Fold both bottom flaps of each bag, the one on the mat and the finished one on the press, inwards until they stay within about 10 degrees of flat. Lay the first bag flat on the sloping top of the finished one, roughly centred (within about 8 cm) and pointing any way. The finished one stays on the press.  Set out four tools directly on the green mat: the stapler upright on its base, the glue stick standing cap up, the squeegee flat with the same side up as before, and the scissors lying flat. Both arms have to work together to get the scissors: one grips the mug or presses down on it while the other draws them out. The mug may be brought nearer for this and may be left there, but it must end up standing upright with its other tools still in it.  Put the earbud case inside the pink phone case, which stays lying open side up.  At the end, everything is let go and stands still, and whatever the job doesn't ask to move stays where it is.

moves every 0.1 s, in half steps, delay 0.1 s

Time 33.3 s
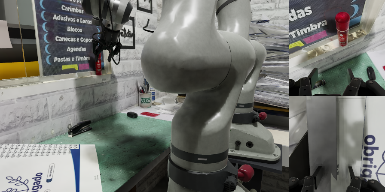C511 R581544591529596502595471506052e568427483 L447509523466584542583506556061e506428387

R500508500 L503486519506490500500
R501508502 L510484523506490500500
R500508500 L509488519504492499500
R501508502 L502490511504494499500
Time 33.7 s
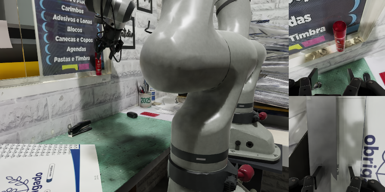C511 R581544591529596502595471506052e568427483 L449506527463582543579503561061e506429389

R500508500 L501492510
R501508502 L506494513503496500500
R501508502 L505492512504494499500
R501508502 L504492510503494500500
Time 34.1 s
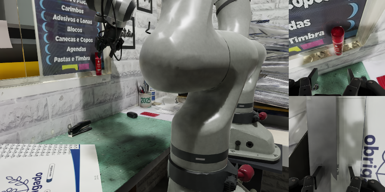C511 R581544591529596502595471506052e568427483 L449504529462581545577501564061e506429390

R501508502 L502494506
R501508502
R500508500
R501508502
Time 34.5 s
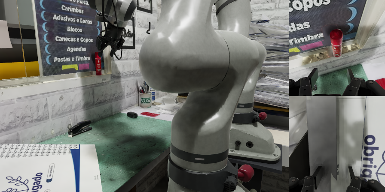C511 R581544591529596502595471506052e568427483 L450503531461581545576500565061e506430391

R501508502
R501508502
R501508502
R501508502
R501508502
R490480501 L489512520
R479452500 L474522541
R470428499 L463532558
R483452496 L475520538
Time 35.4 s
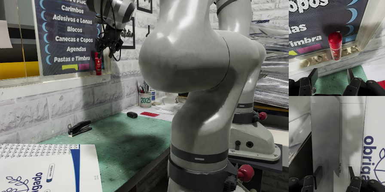C511 R578537591529596502596471506052e568426481 L447507535462581544576500565061e504432394

R478466496501496502536 L481508527
R464464495505490506536 L480506525
R451448492507486508533 L472516535
R450468485508480512523 L473520534
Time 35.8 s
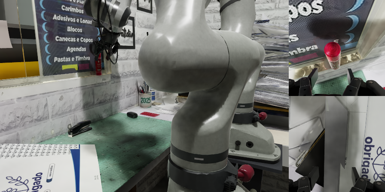C511 R571528591526596505596474510069e571424476 L442509541461581544576500565061e500438401

R444496485509474516514 L478510527
R435508483513470521500 L484504519
R439504481513470521500 L488506516
R439500481513470521500 L491506511
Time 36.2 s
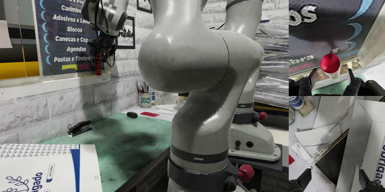C511 R559525588512598516595484527088e578421468 L438512546461581544576500565061e497443405

R435502483510470521500 L492502507
R435504483511470519500 L497500503
R436504484513470521500
R440512486514470522500 L500502503500500500460
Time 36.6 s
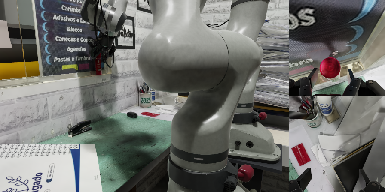C511 R546525585494597525588493547088e583420463 L437512547461581544576500565061e496444407

R440520489514472522500 L498502501500500500460
R442534494517476522500 L498502501500500500460
R441544496520478523500 L498500501500500500460
R454550502520482523500 L501498502500500500462
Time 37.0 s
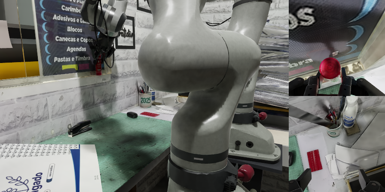C511 R533529582473591533578500563088e584420462 L437512547461581544576500565034e496445407

R473536505515490514500 L501500502500500500469
R478528508510492512500 L500500500500500500470
R480524504511492509500 L499500498500500500470
R485522505509494508500
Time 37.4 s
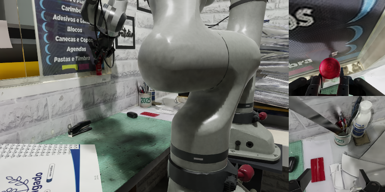C511 R527536583461584538572502569088e578420466 L437512548461581544576500565030e496445407

R484528506509494508500
R482526507509494511500
R476540512515494514500
R481530511511496509500
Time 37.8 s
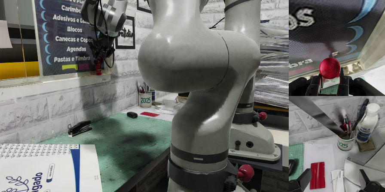C511 R524542583454578542569502573088e570422469 L437512548461581544576500565030e496445407

R484528509511496509500
R479534521513498512500 L509486495
R471550531517502517500 L515472490
R469564540519502516500 L519462486
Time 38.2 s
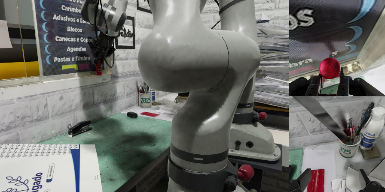C511 R519548586447570547567501574088e562425473 L438511547461581545576500565030e497444406

R477538525512502508500 L512478490
R483526533509506508500 L520476483
R483526544511512509500 L530462477
R478546554515512511500 L538444467
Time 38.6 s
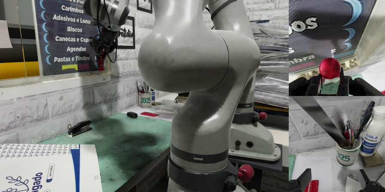C511 R515556592443561555569500572088e550432479 L442505545462581545576500565030e499440403

R483542536508508506500e461538534 L527460474
R486522530507508505500e481524524 L508492491
R493508532507510505500 L497508503
R492520528507508505500 L498502504
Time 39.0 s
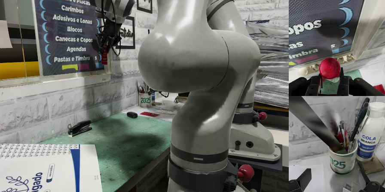C511 R511563600444555562574500567088e543439485 L446499540461581544576501565030e503435398

R487526519504506505500
R493514519504506505500
R496508517504504502500
R496510514504502502500
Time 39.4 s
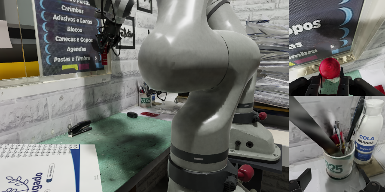C511 R510566604445551566577500564088e539443488 L446499541462581544576500565030e503435398

R496512514503504503500
R495512512
R496510514503504500500
R498506510
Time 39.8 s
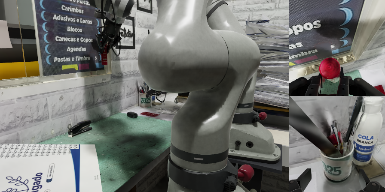C511 R509568606446549568578501562088e537445489 L446499541461581544576500565030e503435398

R500506503
hold
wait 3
R486506515 L505530493
R472514529 L509558486
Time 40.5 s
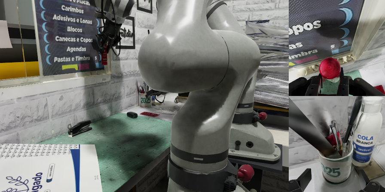C511 R508569607446548569579500561088e536447490 L446499540461581544576501565030e503435398

R463520540 L514576483
R478516527 L508544488
R489508520 L502538493
R489506518 L502550496
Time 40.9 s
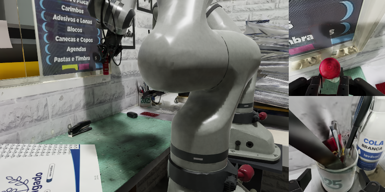C511 R503572613447549569579499561088e532453493 L448511538461581544576500565030e502435399

R481510524 L503576497
R486510517 L500552500
R491506514 L497542500
R492504512 L500548497
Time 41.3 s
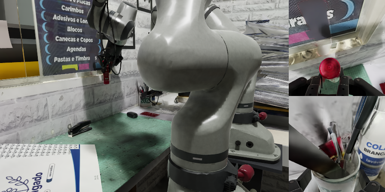C511 R500573616447549569579500561088e531456494 L448523538461581544576500565030e501438401

R488508516 L503576497
R491508514 L498552501
R495504510 L496542501
R497502508 L499548498
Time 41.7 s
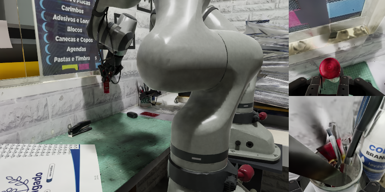C511 R498574619447549569579500561088e530458495 L448535537461581544576500565030e500441405

R494504508 L503576497
R495504507 L500552500
R497502505 L497540500
R498500504 L499546498
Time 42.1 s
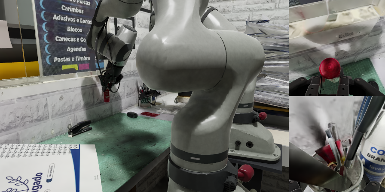C511 R497574620447548569579500561088e530459496 L448546537461581544576500565030e499445409

R497502503 L502576499
R498504501 L500552503
L495540504
L498546501
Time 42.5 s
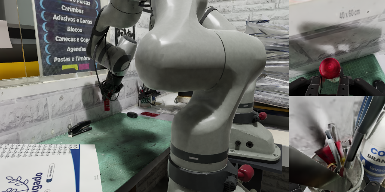C511 R497574620447548569579500561088e530459496 L448558537461581544576500565030e499450413

L502562499
L501552502
Re509496508 L496530501
Re509496508 L500524500
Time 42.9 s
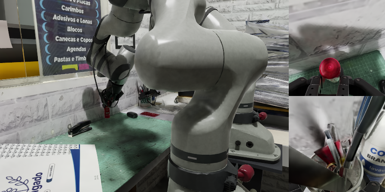C511 R497575620447549569579500561088e530459496 L448568537461581544576501565030e499455417

L503526503
R500498500500500500460 L498514501
R496500498500498500460 L497506500
R500500500500500500460
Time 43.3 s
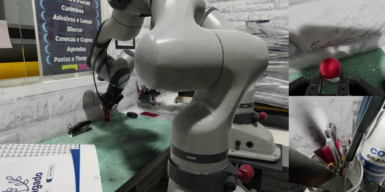C511 R497575621446549569579500561083e531459497 L448572537461581544576501565030e499458419

R500500500500500500460
R502484496500500500460 L501502502502500499531
R505466490500500500460 L500502500502500499531
R507448483 L500502500502500499531
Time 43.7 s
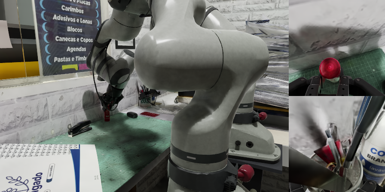C511 R497574620447549569579500561082e531458497 L448573537461581544576500565034e499458419

R507442483 L500500500500500500523
R507446475 L500500500500500500514
R508446469
R506462479 L512486484
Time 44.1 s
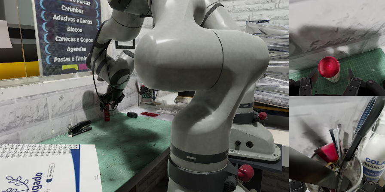C511 R499564616447549569579500561082e535450493 L448573537461581545576500565061e499457419

R502480493 L528474468
L537454457
R498498504 L533444458
R497492505 L522438468
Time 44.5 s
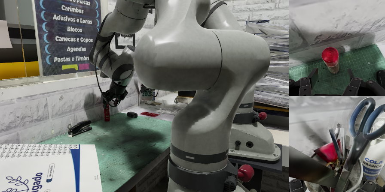C511 R500562613447550569579500562082e537446490 L453566532461581545576500565061e503450415

R498492504 L516440476
R500494503 L514446483
L509472489
L506480489
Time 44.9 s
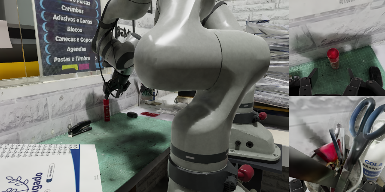C511 R499561614446549569579500562082e537446490 L456554527461580545576500565061e506441407

L508480491
L508472491
L505474490
L505486493
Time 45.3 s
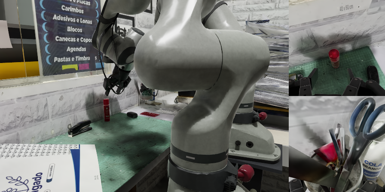C511 R499561614446549569579500561082e537446490 L457549526461580545576500565061e506438404

L506488495
L505486493
L505486493
L505488493
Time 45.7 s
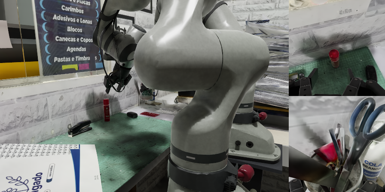C511 R499561614446549569579500561082e537446490 L458547525461580545576500565061e507437402

L505492496
L503496497
hold
hold
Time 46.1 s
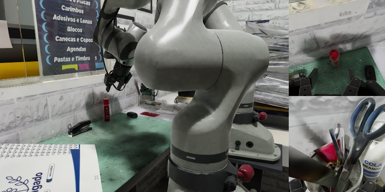C511 R499561614446549569579500562082e537446490 L458545525461581545576500565061e507436401

hold
hold
hold
R497502469500496500490 L507476486499500498527
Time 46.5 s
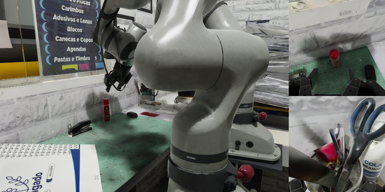C511 R499561614446549569579500562082e537446490 L458545525461581545576500565061e507435400

R494504439500490500490 L513450473499500498527
R493504419498488501490 L517432462499500498524
R498500452501492502490 L512458471500498500514
R497500457501492502490 L512484471499496490500
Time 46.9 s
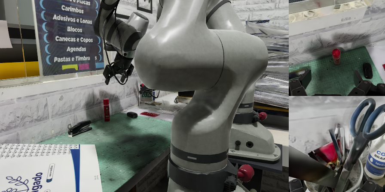C511 R498561603442549565575500566082e539441486 L461535520462581544575500566086e509430393

R493502446500488500490 L510492465500494482500
R490504421499484498490 L512478453500494479500
R494498450500490500490 L508480467501496486500
R496500456501490502490e503488479 L512494474500496484500
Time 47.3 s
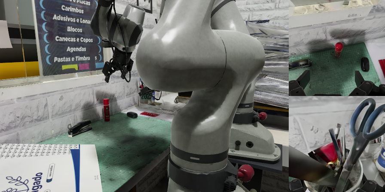C511 R497562591437549560569500572082e542437482 L462532512469585543572492569088e511426386

R491504444500488500490e500488476 L509500474500494482500
R484506421497484500490 L506496458500494479500
R491498450500490500490 L506494471501496486500
R496494461501488502490 L510496475500496484500
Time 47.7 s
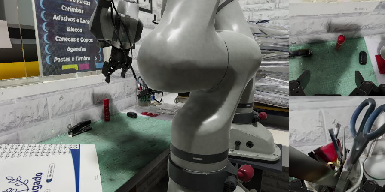C511 R494562579432549555563500578082e544434478 L464531506478588542567483572088e512424381

R494502447500484500490 L509498474499492480500
R484506421498482501490 L507494459500492476500
R489500451500490500490e503490479 L505492472501496486500
R490500455500488500490e501492480 L505498490
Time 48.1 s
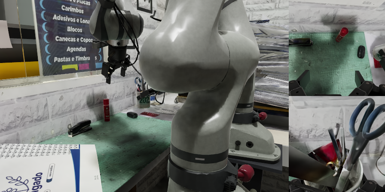C511 R492563567427548548555500584082e547431475 L466530500488590541561474575088e514422377

R485502446500484500490 L503502503
R483504425498480501490
R495500454500488500490 L497500503
R492498457500488500490 L497500503
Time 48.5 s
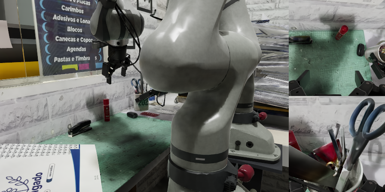C511 R490563556422548540545500589082e549429472 L466530499489591541561473575088e515422376

R486502444500482500490 L497500503
R480504422500478500490e507490481
R489500454500486500490e501494483
R489500459500486500490
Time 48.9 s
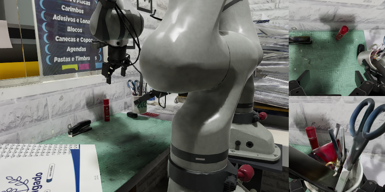C511 R487564544418548530535500594082e551427470 L466530499489591541561474575088e515422376

R485500446500482500490
R484502427498478501490
R489500451499486498490
R487500458499486498490
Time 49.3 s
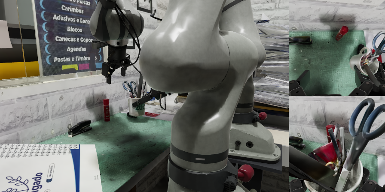C511 R484564532415548520523500597082e553426467 L466530499489591541561474575088e515422376

R484502448500482500490
R479502423498476501490
R489504454500486500490
R489500459500486500490e498498486
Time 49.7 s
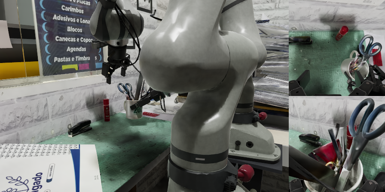C511 R481565521413548509510500599082e553426466 L466530499489591541561474575088e515422376

R485500446500482500490e497498484
R480504422499478498490
R489504454499488498490
R491506465500490500490
